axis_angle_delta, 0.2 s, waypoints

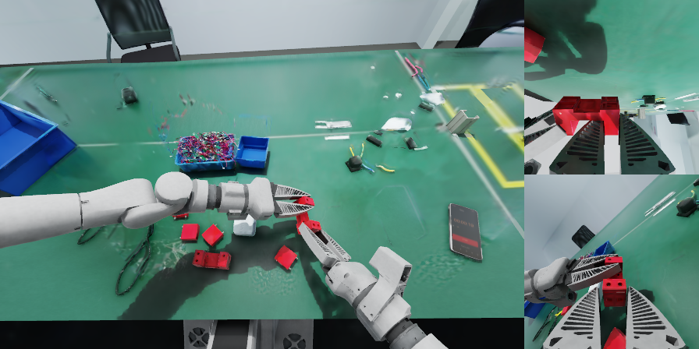R 472 -206 96, 79 47 -38, 12 -73 -67, 47. L 549 -197 99, 16 -90 -41, 98 17 0, 25. Camera 305 -114 630, 53 6 -85, 5 -100 -5

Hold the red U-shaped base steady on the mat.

right position: 0.3 0.0 -0.2; rotation: -0.51 0.39 -0.77 0.2; gripper: 4.8
left position: 0.0 0.0 0.0; gripper: 0.0
